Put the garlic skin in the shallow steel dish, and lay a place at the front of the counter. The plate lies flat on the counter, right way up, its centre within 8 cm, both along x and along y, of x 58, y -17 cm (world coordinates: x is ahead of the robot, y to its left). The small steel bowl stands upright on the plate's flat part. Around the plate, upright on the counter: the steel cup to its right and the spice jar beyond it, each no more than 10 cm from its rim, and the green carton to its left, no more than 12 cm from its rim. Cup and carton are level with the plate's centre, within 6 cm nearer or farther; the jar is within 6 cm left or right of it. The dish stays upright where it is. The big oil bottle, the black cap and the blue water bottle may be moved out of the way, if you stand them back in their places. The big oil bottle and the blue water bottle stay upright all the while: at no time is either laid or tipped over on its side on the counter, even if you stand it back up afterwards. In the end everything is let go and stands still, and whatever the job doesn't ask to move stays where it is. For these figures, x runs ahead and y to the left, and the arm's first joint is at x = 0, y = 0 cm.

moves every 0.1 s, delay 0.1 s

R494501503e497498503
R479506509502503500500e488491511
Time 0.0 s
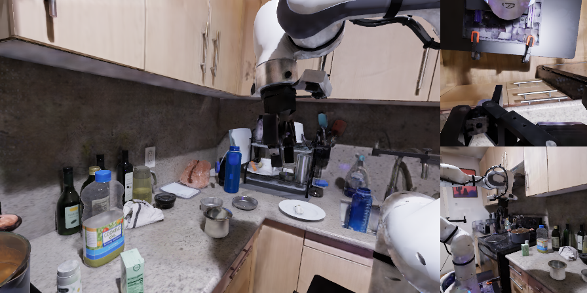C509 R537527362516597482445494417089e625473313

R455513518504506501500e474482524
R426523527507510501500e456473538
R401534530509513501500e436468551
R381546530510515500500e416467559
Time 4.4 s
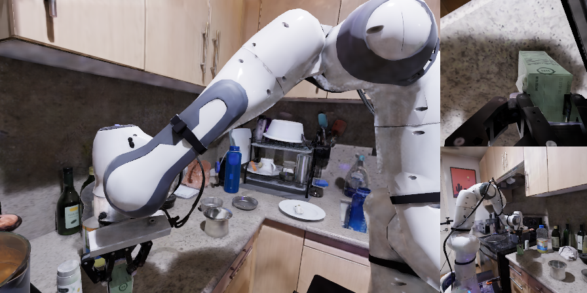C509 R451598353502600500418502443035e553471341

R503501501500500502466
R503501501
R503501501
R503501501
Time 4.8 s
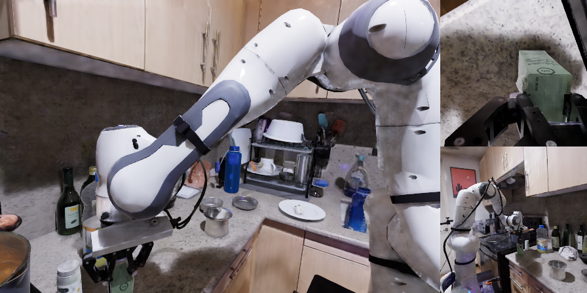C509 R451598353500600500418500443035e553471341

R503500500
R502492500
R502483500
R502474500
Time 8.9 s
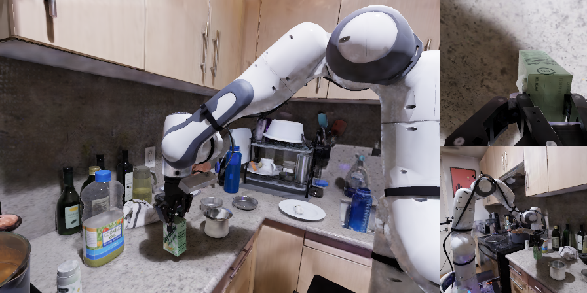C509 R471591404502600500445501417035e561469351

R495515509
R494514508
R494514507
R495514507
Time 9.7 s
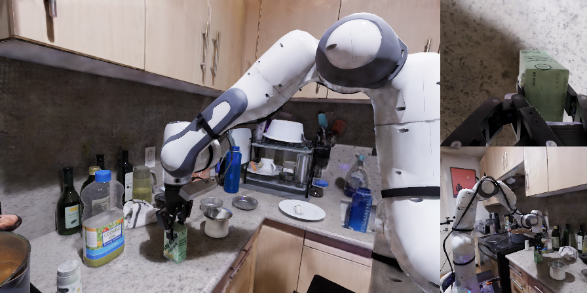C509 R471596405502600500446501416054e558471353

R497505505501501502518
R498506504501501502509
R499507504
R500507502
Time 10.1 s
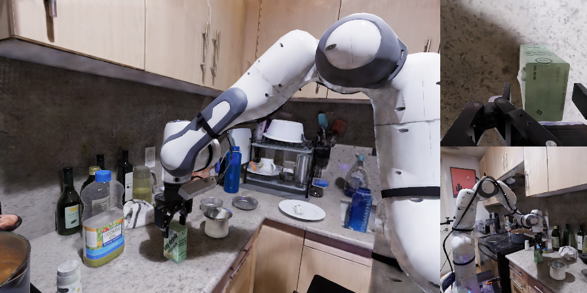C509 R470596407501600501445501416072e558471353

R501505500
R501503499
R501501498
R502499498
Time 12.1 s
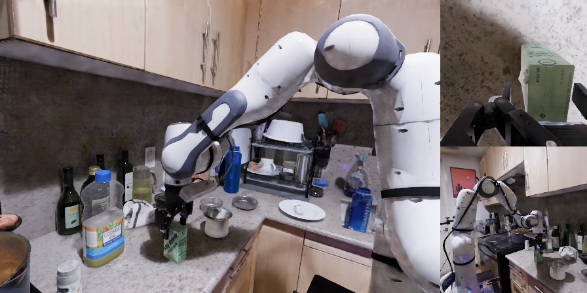C509 R470597407500600501445500417072e559470353

R494452494500496501500
R489440488499493503500
R478453479500487506500
R471471471500482508500
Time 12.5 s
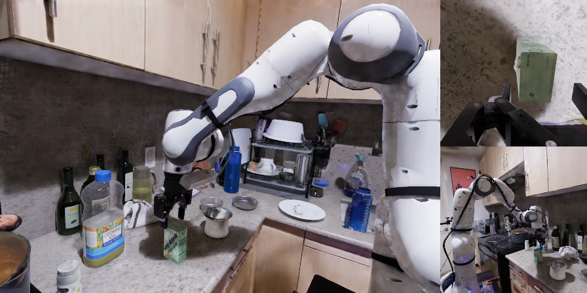C509 R467584404495600501450499414072e563468350

R476489475500485506500
R474502473500484506500
R471506473500482508500
R475506478500485508500
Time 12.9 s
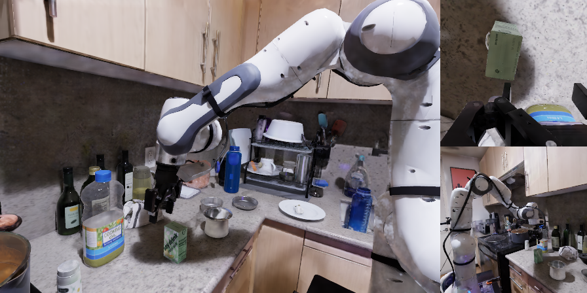C509 R460580397489599500463496407072e565467347

R471507476501484509500
R468508474502483509500
R472507477502485508500
R469508474502484508500
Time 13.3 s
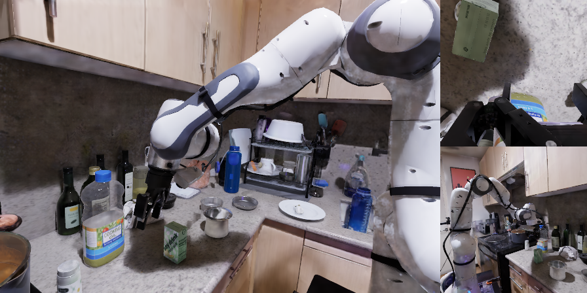C509 R453580389479598498480494402072e565467346

R466509472502483509500
R469509476501485508500
R467509473501484509500
R465509472501482509500
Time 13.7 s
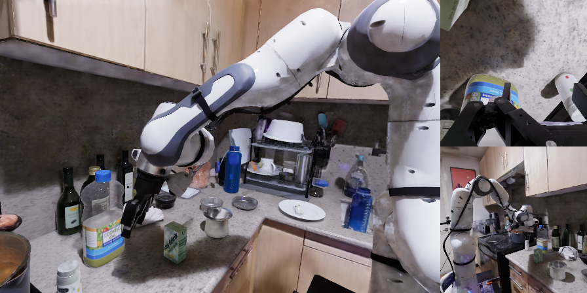C509 R445581380471596495496494400072e563467345

R468508475502484508500
R467508475502485508500
R467507476501486508500
R468506478501487507500
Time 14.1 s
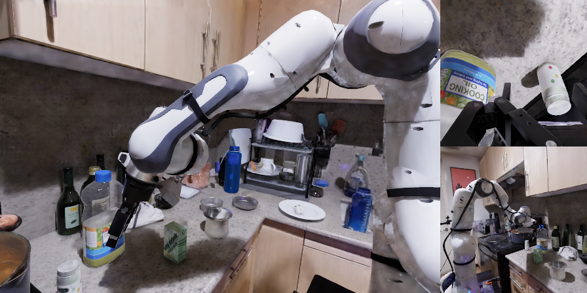C509 R437583371464593491514497401072e560468345

R470506481501488506500
R475504488500492505500
R476504491500494504500
R477504493499494504500
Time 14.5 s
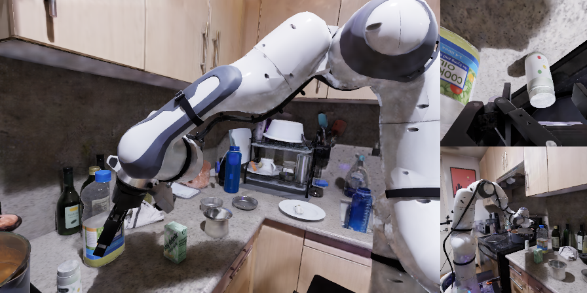C509 R434583366461591489523499403072e558469345

R478503493499495504500
R478503493499495504500
R479503494499495503500
R479503494499495503500
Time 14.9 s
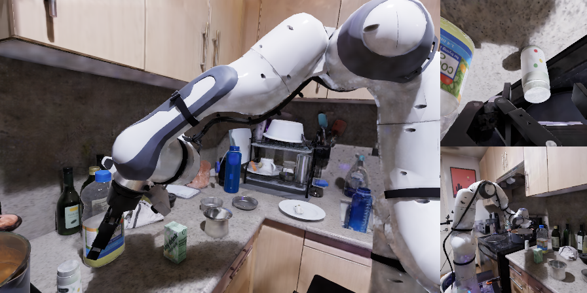C509 R431583363458590487529500404072e556470345

R479503495499496503500
R481503496499497503500
R483503498499498502500
R485503500
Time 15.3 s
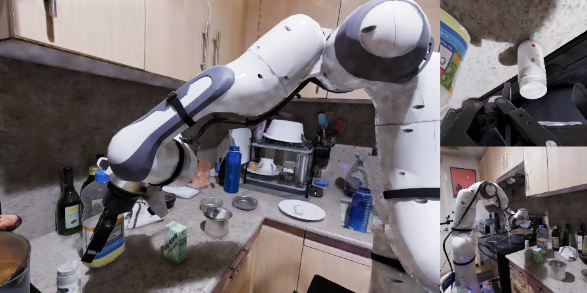C509 R429584362457589487532501405072e555470345

R486502501
R486502502
R486502501
R488503501
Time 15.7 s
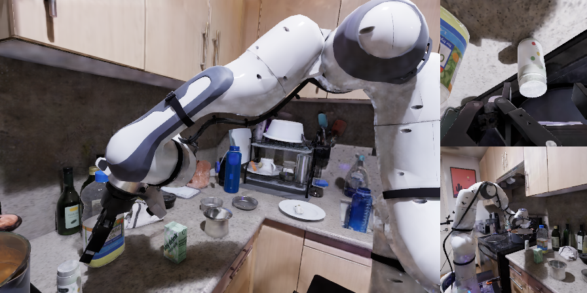C509 R428583361457589486532501405072e554471346

R492503501
R495502501
hold
hold
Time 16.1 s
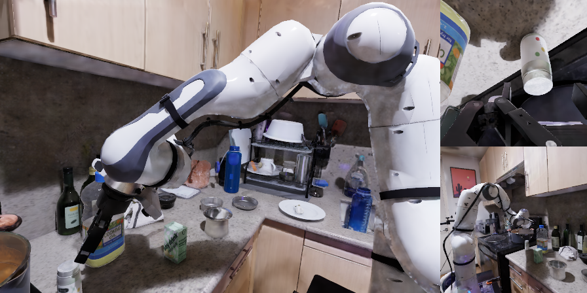C509 R425585362456589485532500405072e552472347

R502498499
R503499499
R503499499
R503499499
R503499499
R503499499
R503499499
R503499500
R503499500
R503499499
R503499499
R503500499
R503500499
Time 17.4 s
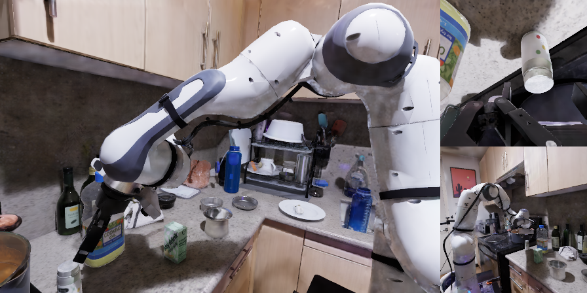C509 R425584362456589485533500405072e552472347

R503501499
R502501500
hold
hold
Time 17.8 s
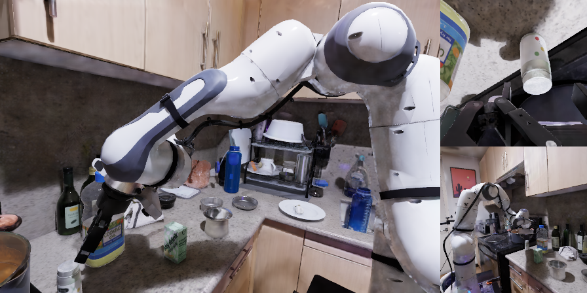C509 R426584362456589485533500405072e553472347

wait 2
R495510498
R490521496
R484533493
R477543493
R475542494
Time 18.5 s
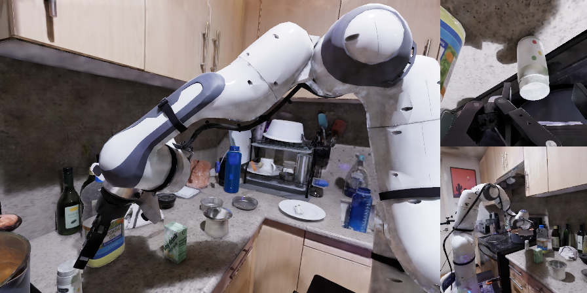C509 R426588360457589485533500406072e551473348

R474536497
R474528499
R475522500
R478515501500501502460
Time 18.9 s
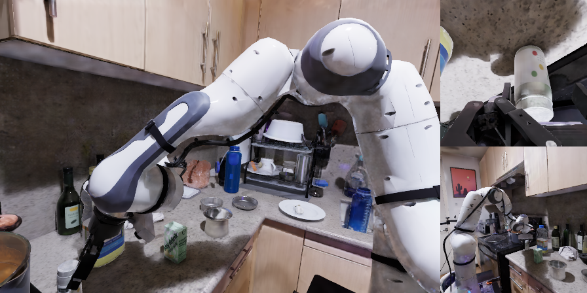C509 R423598358458590485533500406072e544477349

R481510501500501502460
R483507501500501502460
R485505501499501502460
R486505501499501501460
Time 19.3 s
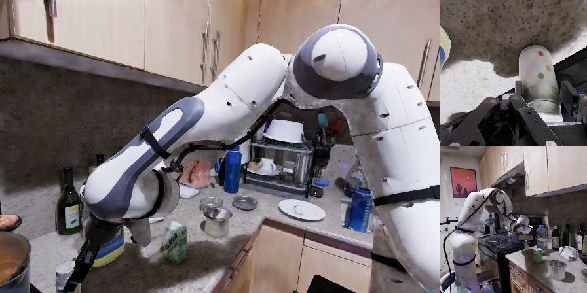C509 R421600358457589485533500406045e542479350

R488505501499501501460
R491505501500501501460
R496505501500500500460
R500505500
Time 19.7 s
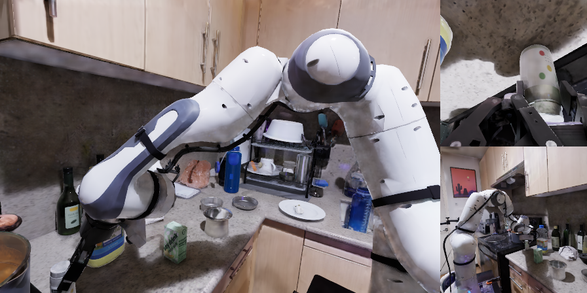C509 R417600358456588485533501406045e540481351

R502505500
R504505500
R504505499
R510494501
R515483503
R521472505
R526461507
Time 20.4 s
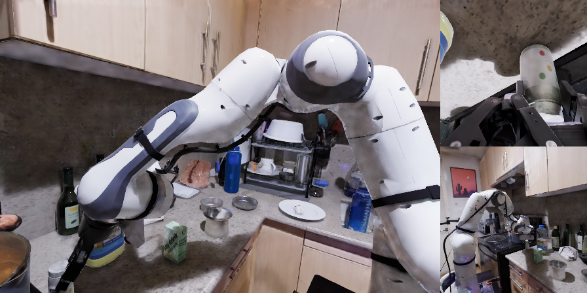C509 R417600359456588485533501406045e540481351

R526462505
R524468503
R522478500
R519486499
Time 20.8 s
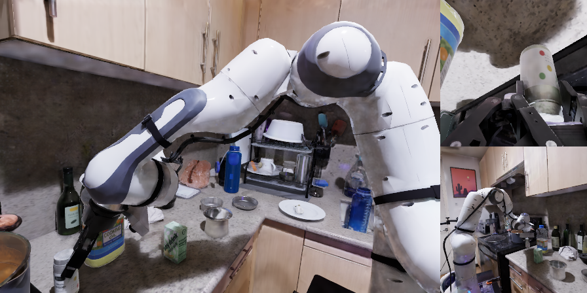C509 R419593360455588486533501406045e544478350

R517489499
R516488500
R513487500
R509487500
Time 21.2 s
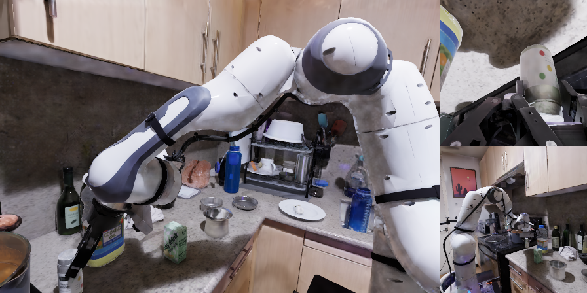C509 R421593360457589485533500406045e546476349

R505491500
R502496499
hold
R497503499
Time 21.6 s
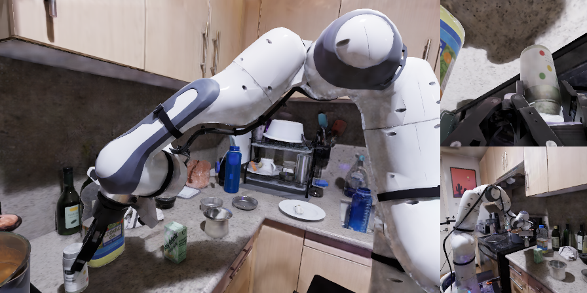C509 R424589360457589486533501406045e549474348

R496503500
R496502501
R496502501
R496502501
R495502500
R495502500
R495501501
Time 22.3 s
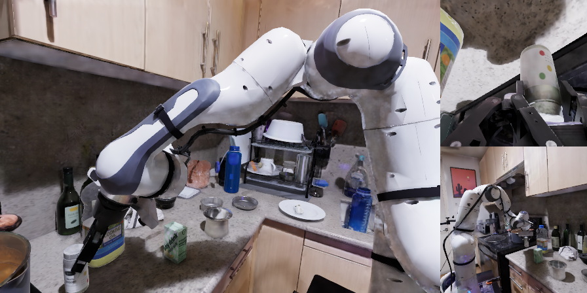C509 R424590360457589485533500406045e549474348

R495500501
R495499501
R496499501
R497500501
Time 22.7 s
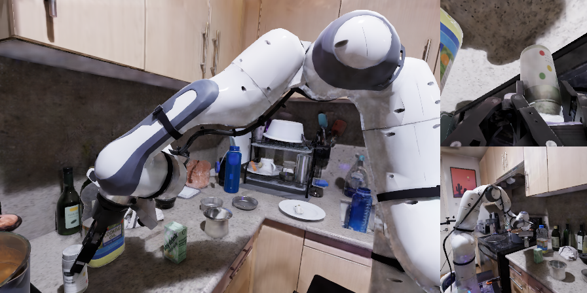C509 R424590360457589485533500406045e549474349

hold
hold
hold
hold
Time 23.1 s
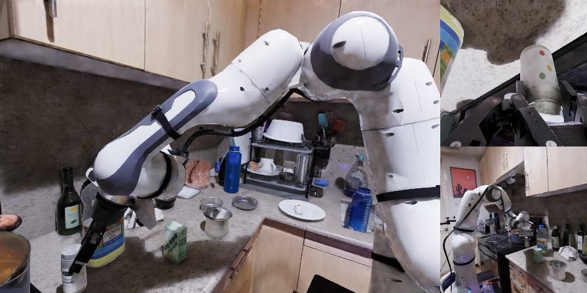C509 R423590360457589485533500406045e548475349

hold
R509497512500504500490
R517494525501507500490
R518494525501508500490
R526493531501509499490
R533490533501511499490
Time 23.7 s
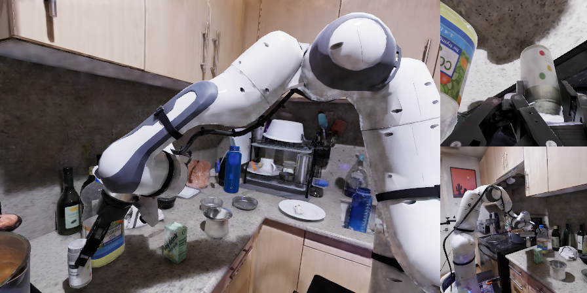C509 R424590366455589488528501404045e549475350

R538488537502512499490
R535488530502510499490
R536487530502510499490
R537487531501511499490
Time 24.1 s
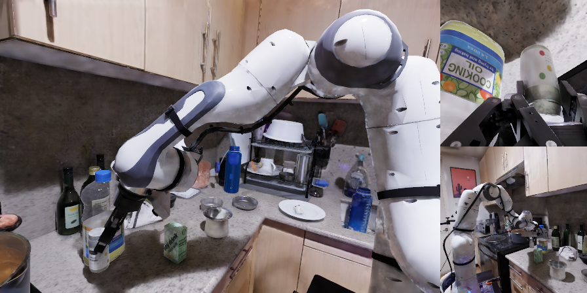C509 R430588378454589494518503402045e553472350

R539487536502513499490
R535489530501511499490
R534490531501511499490
R533491533501511499490
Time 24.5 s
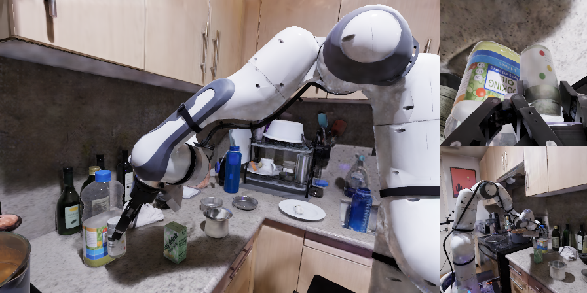C509 R436585389454589500507503400045e557471350

R534491538501513499490
R530493531501511499490
R527494533501511499490
R525495535501512500490
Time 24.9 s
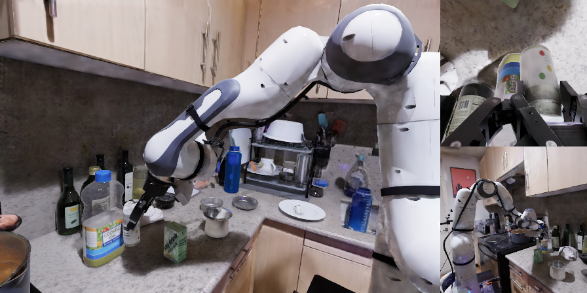C509 R442584400455589506496504400045e559470351

R524496540501514500490
R522497533500512500490
R518499535500512500490
R514501538499513501490
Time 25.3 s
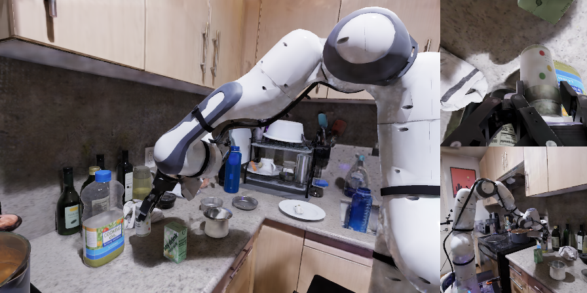C509 R446583411455589512484505401045e560470352

R511503544499514501490
R507504538499511501490
R507505541499512500490
R508505543499513501490
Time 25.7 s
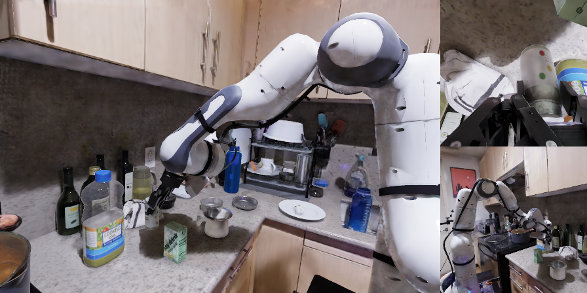C509 R449584422456588516472504404045e559471355

R510504547499514501490
R509503540499511500490
R511503540499511500490
R513502541499512500490
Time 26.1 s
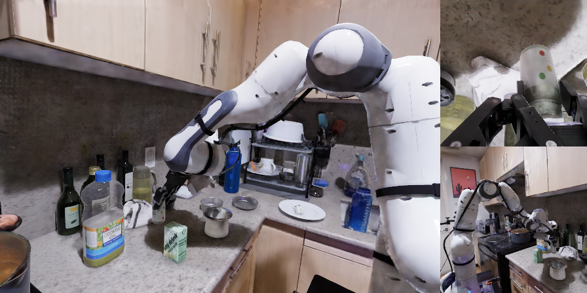C509 R452585434457588521461503408045e557473358

R516502545498514500490
R515501537499511500490
R516501538498511499490
R518501539498512499490
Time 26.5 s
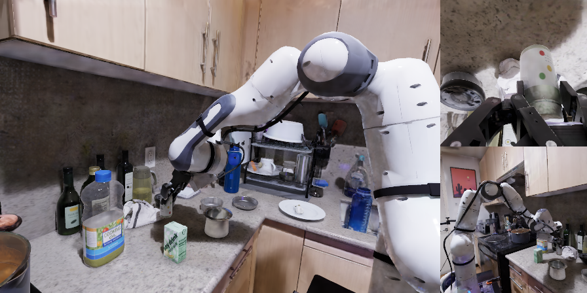C509 R456585446459588526450502413045e555475361

R520501543498513499490
R518501535498511499490
R518509534497510499490
R517514531497510499490
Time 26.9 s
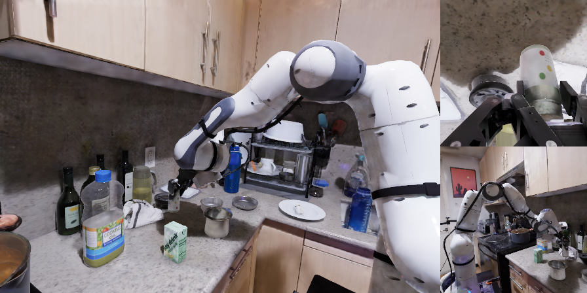C509 R461586457462588530441502420045e554476364

R514516527497508499490
R510521519497506499490
R505522511498504499490
R501522506
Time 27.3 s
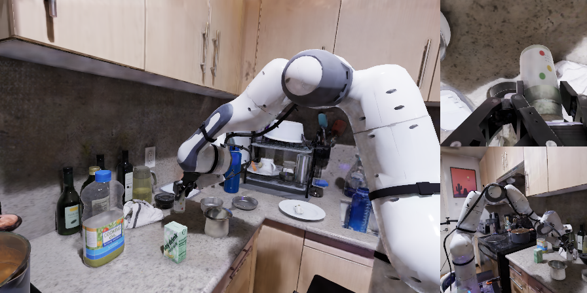C509 R465591464465589531436502423045e552479367

R499519503
R498514503
R498511502
R499508502
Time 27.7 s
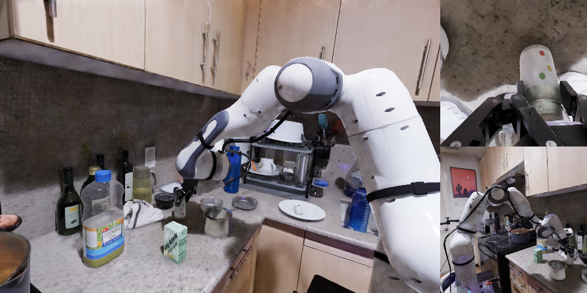C509 R465597464467589531435502424045e550481369

R500508502
R500508502
R500509502
R500507502
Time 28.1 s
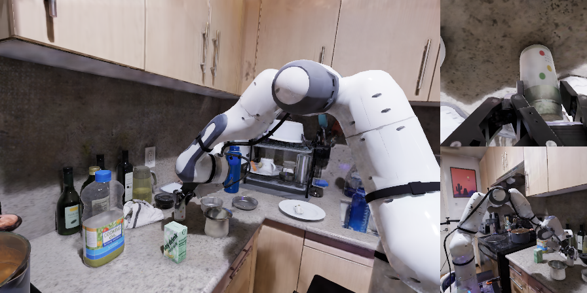C509 R465599464467589531435502424045e549483370

R500504503499500502527
R501502502499500501527
R502502502499499501527
R502502501500499500519
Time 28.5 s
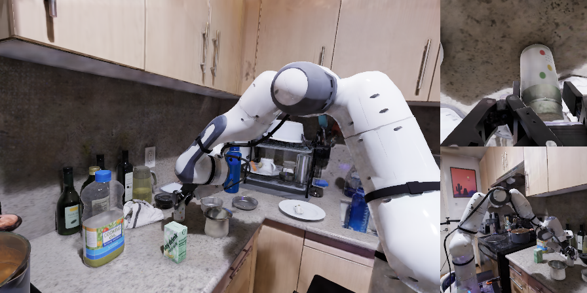C509 R465600464466589531434501425062e549483371

R502503500499499500510
R502503500
R501502500
hold
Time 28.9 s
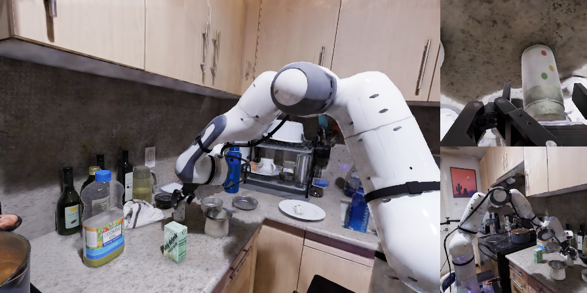C509 R465600465465589531434500424072e549483371

hold
hold
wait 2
R504488496
R507475493
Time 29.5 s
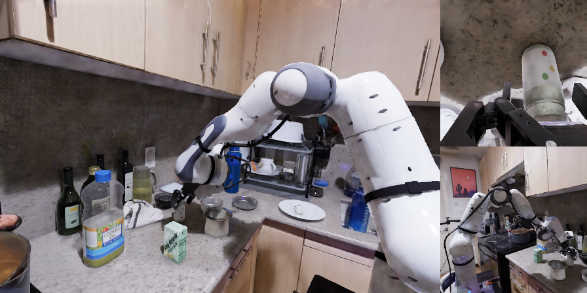C509 R465600465465589530435500424072e550483371

R515456487
R522440481
R535445472495504496500
R545457462489508492500
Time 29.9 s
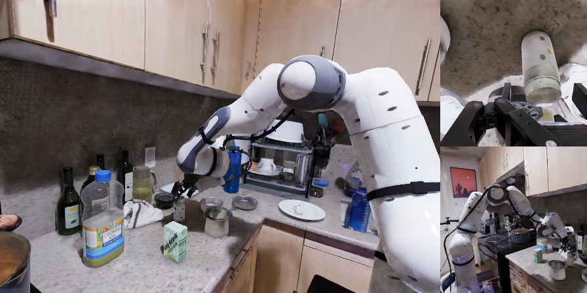C509 R466591465464589530436500424072e553479368

R539475465490508493500
R539489466489510491478
R539498467488512489478
R542502466486515487482
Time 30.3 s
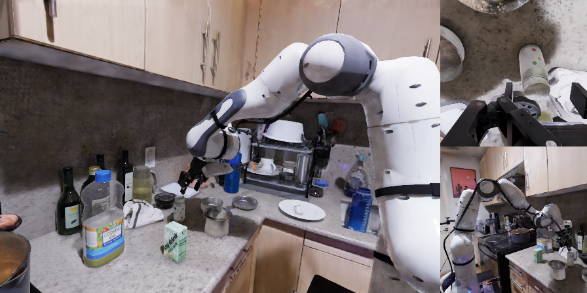C509 R474582457472594522431496427063e560473361

R541501468487516486492
R533498475491513489500
R529497478493512490500
R526496481494511491500
